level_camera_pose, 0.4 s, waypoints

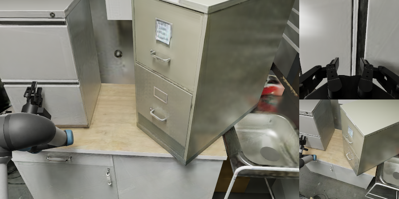R -538 643 933, -1 -41 91, 0 91 41, 49. Camera 976, 0 61 79, 100 0 0
R365661483499459591500591541049

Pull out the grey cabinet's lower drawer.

R365660486499459591500591541050
